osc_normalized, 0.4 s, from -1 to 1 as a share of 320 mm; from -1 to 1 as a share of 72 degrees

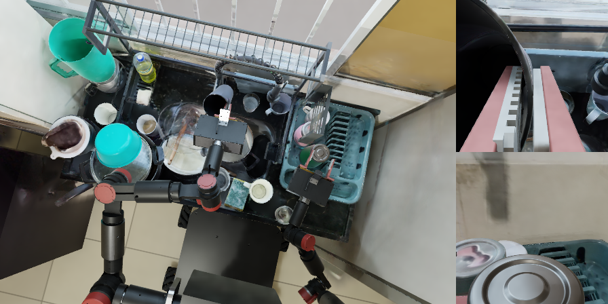R 562 -212 214, 98 -20 -3, -20 -98 1, 70. L 616 148 400, 82 1 -57, 3 -100 2, 4. Camera 365 88 1422, 12 3 -99, 22 -97 0

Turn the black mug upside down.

[0.000, 0.000, 0.000, 0.000, 0.000, 0.000, -1.00, -0.143, -0.352, 0.045, -0.079, -0.074, -0.155, 1.00]
